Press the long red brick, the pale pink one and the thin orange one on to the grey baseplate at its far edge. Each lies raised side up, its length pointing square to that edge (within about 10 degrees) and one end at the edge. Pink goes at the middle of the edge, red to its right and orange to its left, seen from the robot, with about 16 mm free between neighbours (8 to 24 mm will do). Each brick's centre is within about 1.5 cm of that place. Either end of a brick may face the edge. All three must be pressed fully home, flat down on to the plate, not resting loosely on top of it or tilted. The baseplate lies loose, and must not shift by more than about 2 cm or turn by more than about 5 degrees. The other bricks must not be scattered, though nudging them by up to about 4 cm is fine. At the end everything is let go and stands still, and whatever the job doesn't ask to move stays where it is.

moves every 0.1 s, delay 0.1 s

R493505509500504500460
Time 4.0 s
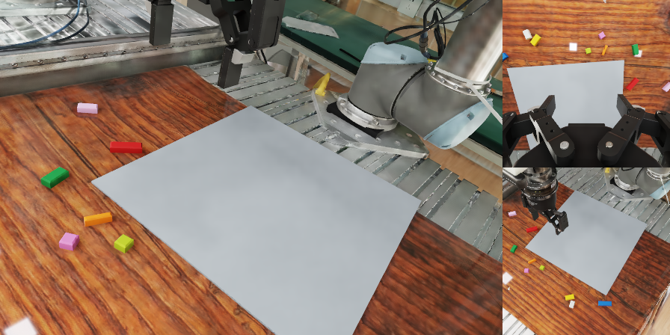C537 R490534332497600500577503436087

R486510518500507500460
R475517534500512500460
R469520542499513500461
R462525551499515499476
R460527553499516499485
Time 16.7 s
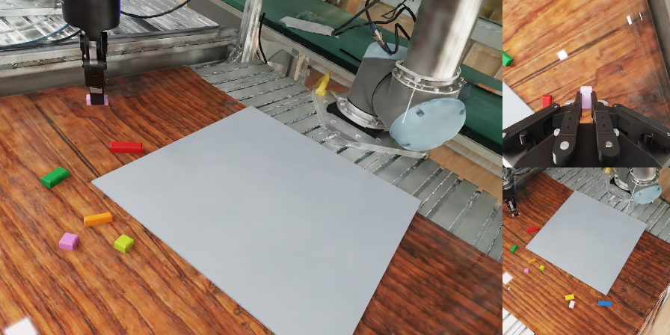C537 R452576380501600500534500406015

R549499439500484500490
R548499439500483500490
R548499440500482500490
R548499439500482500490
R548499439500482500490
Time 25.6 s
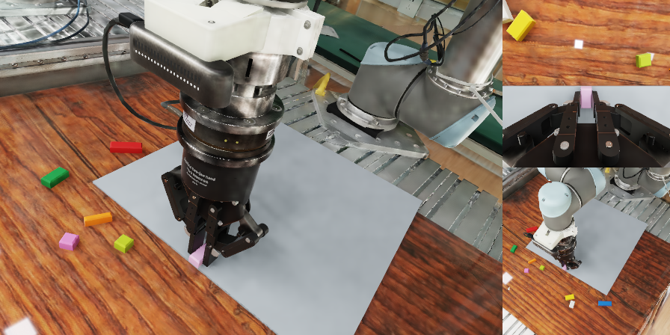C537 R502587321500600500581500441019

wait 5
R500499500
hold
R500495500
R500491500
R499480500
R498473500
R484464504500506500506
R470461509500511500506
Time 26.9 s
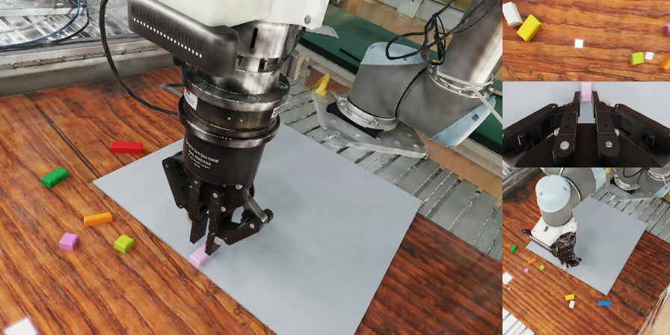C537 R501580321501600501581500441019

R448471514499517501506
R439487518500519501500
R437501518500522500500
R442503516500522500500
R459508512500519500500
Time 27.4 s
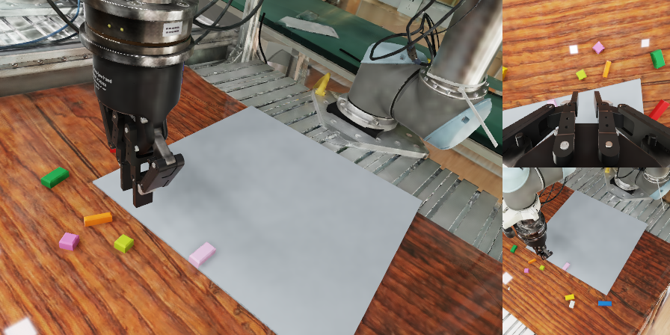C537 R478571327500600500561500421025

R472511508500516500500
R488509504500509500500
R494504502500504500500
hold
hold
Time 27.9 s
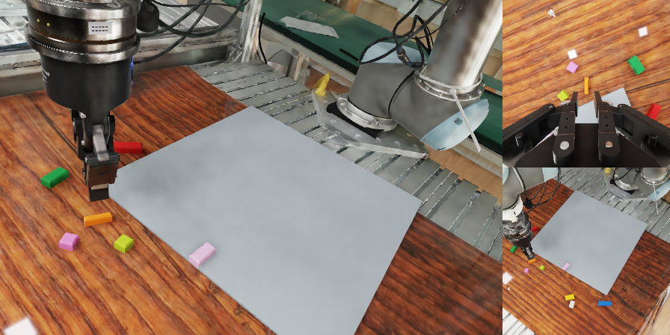C537 R468574329500600500547500412025

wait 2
R500507500
R500515500
R500525500
R500529500
R500526500
R500520500
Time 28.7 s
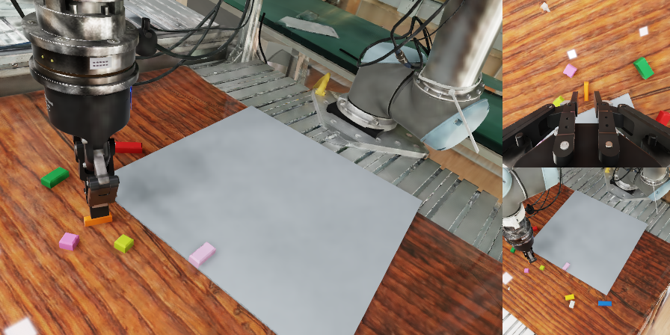C537 R468583329500600500547500412025

R500512501
R501508501
R501503501
R500502500
R500501500500500500475
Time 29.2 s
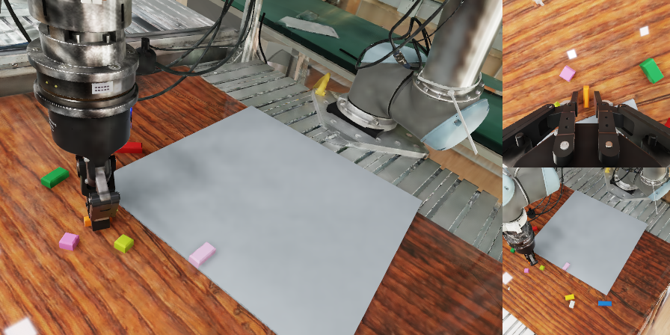C537 R468587329500600500547500412025

R500501500500500500475
R500500500500500500475
R500500500500500500490
R500500500500500500493
R500500500500500500493
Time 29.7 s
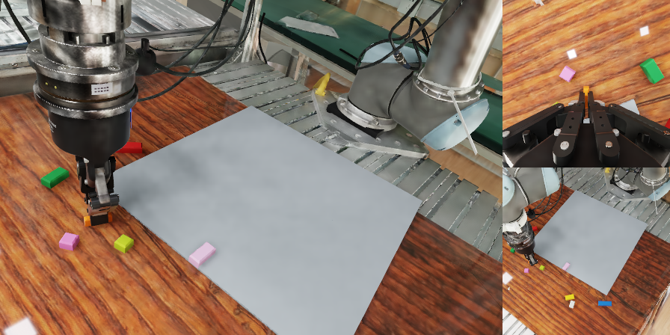C537 R468587329500600500547500412006

R500500500500500500493
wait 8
R500488500
R501476500
R515463495500495500493
R529460490500489500493
R551473482499483500493
R562487478499480501493
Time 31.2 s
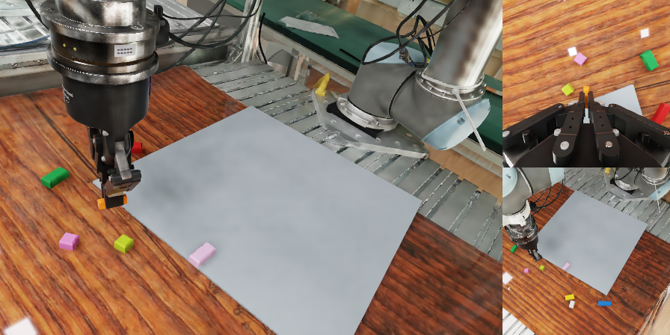C537 R475576327501600501554500416006

R572499475499479500493
R571499475500479500493
R557512481500481500493
R544525485500483501493
R521529493500490501493
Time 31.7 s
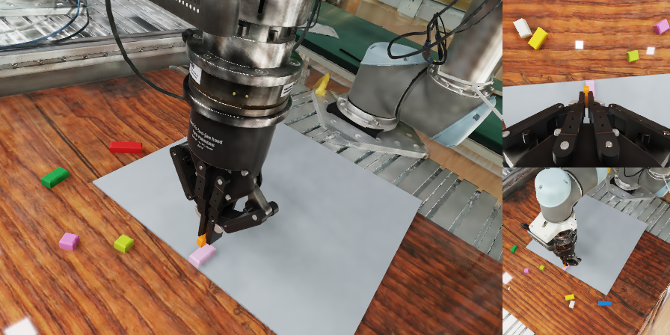C537 R504577318500600500577500437006

R510524496500496500493
R500516500
R501511500
R500505500
R500505500
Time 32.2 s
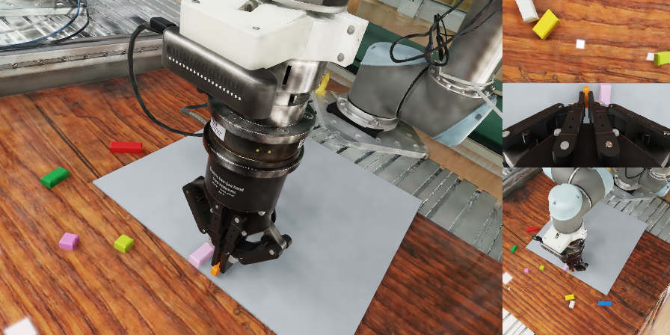C537 R508585317500600500581500441006

R500504500
R500503500
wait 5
R500500501
R499500501
hold
R499501501
R498501500
hold
R498500499
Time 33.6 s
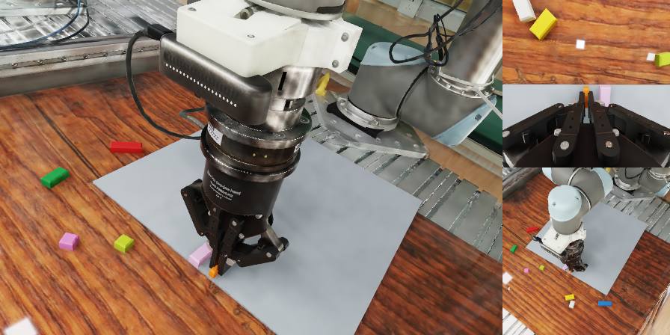C537 R507586317500600500581500441006

hold
R500500499
R500500499
R500500498
R501500498
R501500498
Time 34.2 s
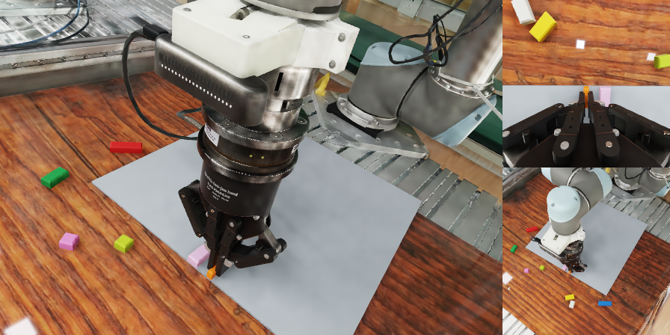C537 R507586317500600500581500441007

R502500499
R502500499
R503500500
R503500500
R503500500
R502500501
R502500501
R502500502
R502500502
R501500502
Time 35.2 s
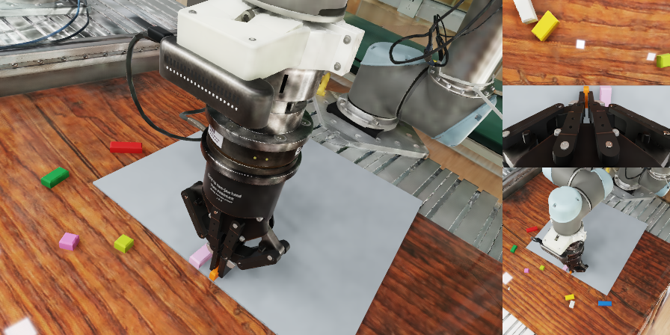C537 R508586317500600500581500441007

hold
R499499501
hold
R498499501
hold
R498499499
R499499498
R499499498
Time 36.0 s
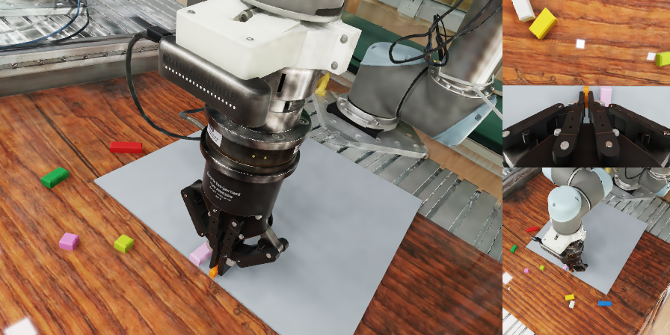C537 R507586317500600500581500441006

hold
R500501498
R501501498
R501500498
R501499499
R501499500
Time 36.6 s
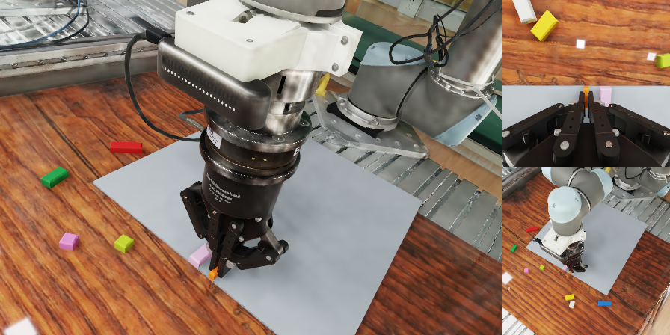C537 R507586316500600500581500441006

hold
R501500501
R501500501
R500500502
hold
R499500501
R498500500
hold
R499500499
hold
hold
R500502500
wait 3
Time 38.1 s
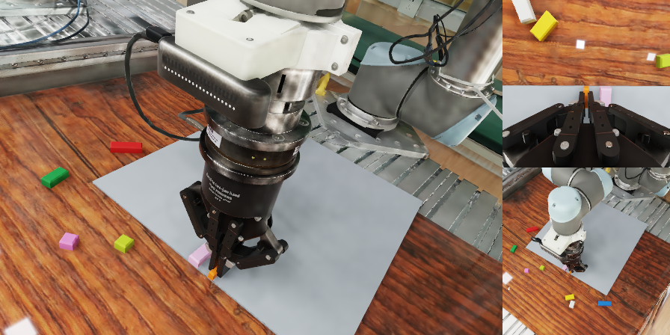C537 R507587317500600500581500441006

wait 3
R501501500
R501502500
R501502500
R501502501
R501502501
R501502501
R501502501
R501502501
R501502501
R501502501
R501502501
R501502501
R501500501
R501499501
R501499501500501500514
R501499500500501500505
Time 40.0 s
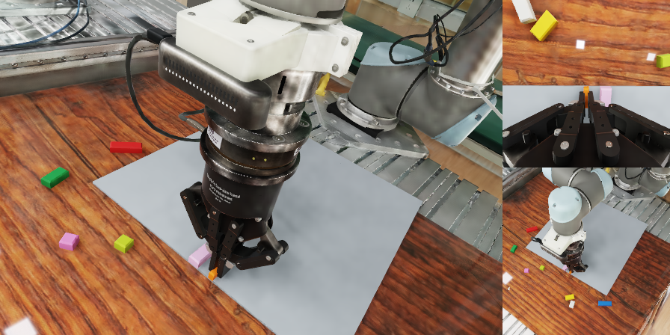C537 R507587317500600500581500441006

R500499500500500500505
hold
hold
hold
hold
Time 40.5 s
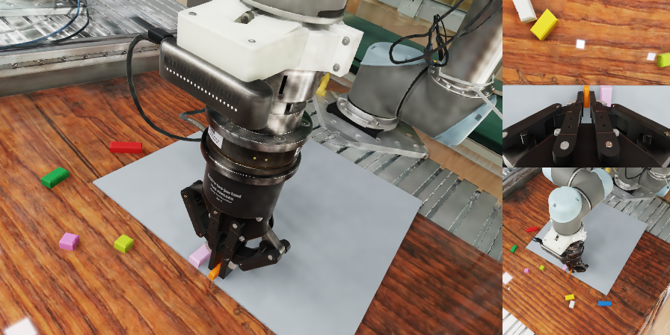C537 R507587317500600500581500441011

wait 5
R500499500
R500495500
R500491500
R499480501
R499471502
R488463516500506500520
R478462529500512500520
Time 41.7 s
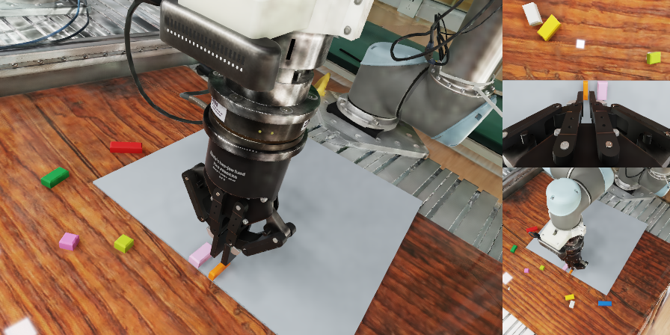C537 R507579318500600500581500441011

R464475547500520500520
R458488554500523500507
R454499560500526500500
R455500560500526500500
R455501561500526500500
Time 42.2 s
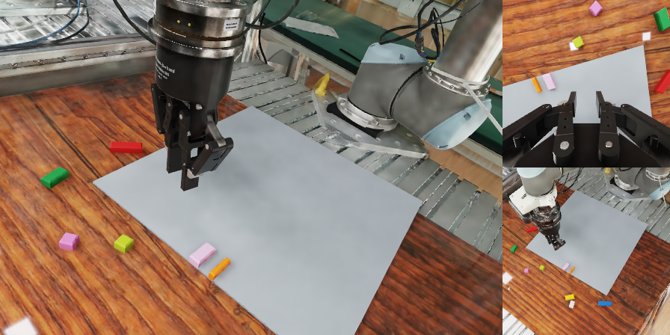C537 R489571339501600500557500418031

R455501560500525500500
R458502555500521501500
R462504550500518501500
R473508536500510500500
R482512525500505499500
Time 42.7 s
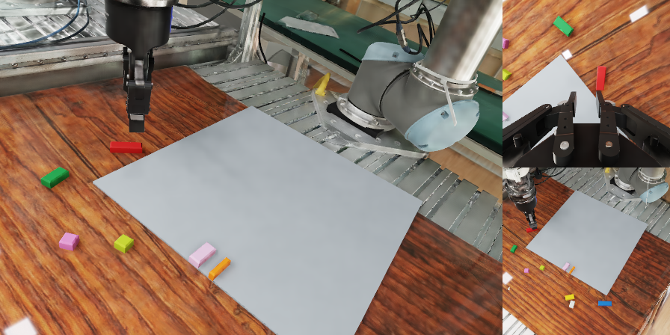C537 R470572363500600500527500404031

R492508509
R496504504
hold
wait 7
R500508499
R500516499
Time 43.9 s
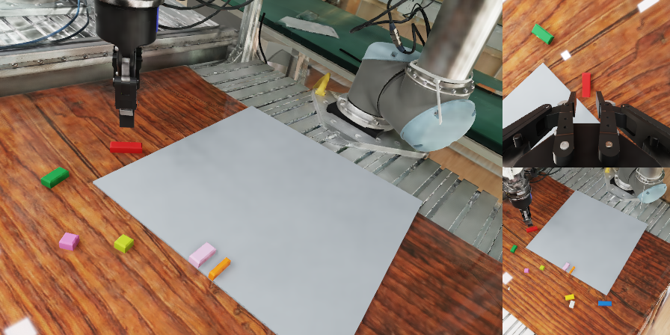C537 R466574368500600500524500403031

R500525499
R500528499
R501525499
R501519499
R501511500
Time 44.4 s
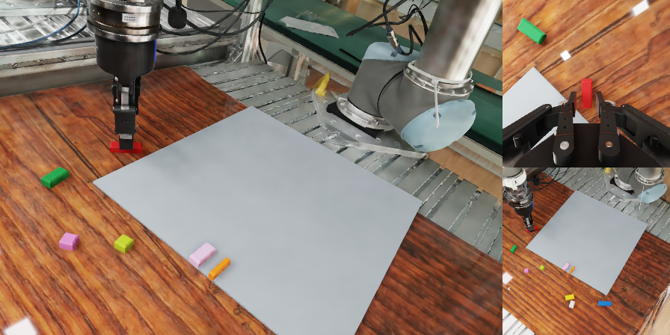C537 R466585367501600500524500403031

R500507500
R500503500
hold
R500500500500500500468
R500500500500500500468
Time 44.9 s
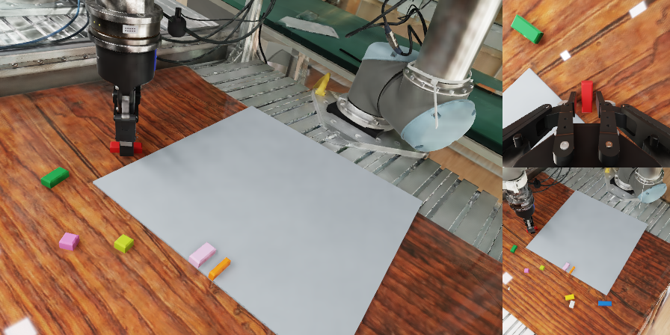C537 R466587367501600500524500403031

R500500500500500500469
R500500500500500500485
R500500500500500500485
R500500500500500500485
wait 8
R500489499
R500478499
R507464489500494501490
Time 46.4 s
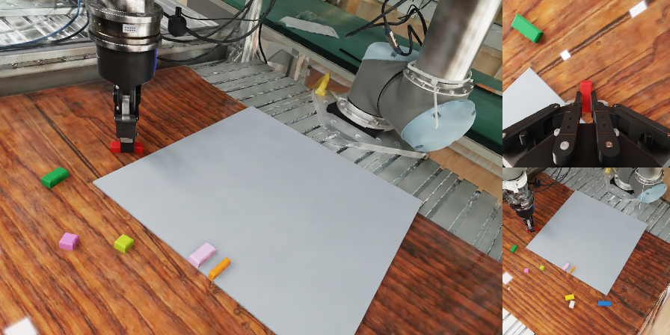C537 R466586367501600500524500403015

R515460479500488501490
R529472460500480501490
R536486450500477500490
R542498443500474500490
R541498443500474500490
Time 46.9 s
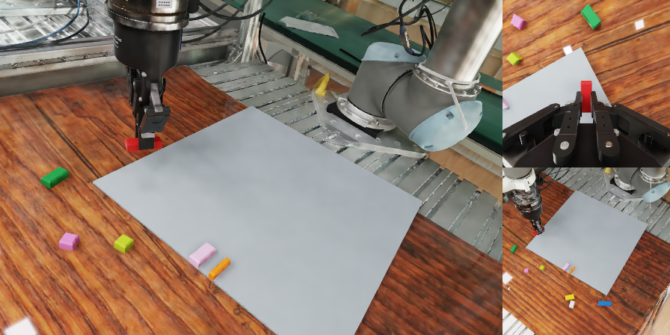C537 R477575353500600500548500412015

R541499443500474501490
R540500443500475501490
R531514457500478500490
R522526469500481500490
R510530486500490500490
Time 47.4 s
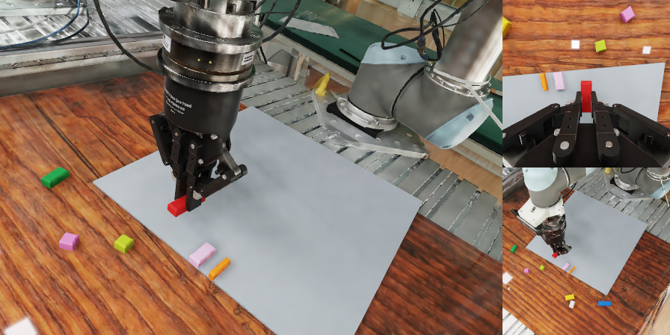C537 R495577330500600500577500436015

R505524493500496500490
R500514500
R500509500
R500505500
R500504500
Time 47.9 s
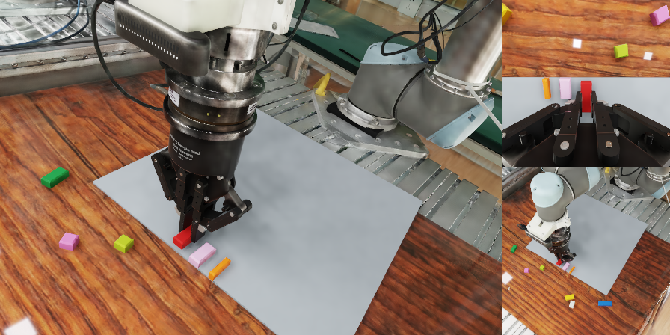C537 R497586328500600500581500441015

R500503500
R500502500
R500502501
R501502501
R501502501
R501502501
R501502501
R501502501
R501502501
R501502501
R500501501
R500501502
R499501502
R499501502
R498501501
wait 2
